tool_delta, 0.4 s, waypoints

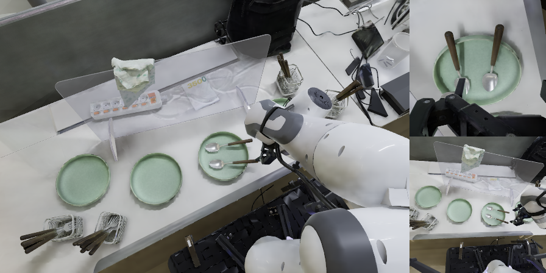R 183 869 314, -28 96 -3, 3 -2 -100, 89. Camera 1039, 0 92 38, 100 0 0

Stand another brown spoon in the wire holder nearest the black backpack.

R488500503503496501499
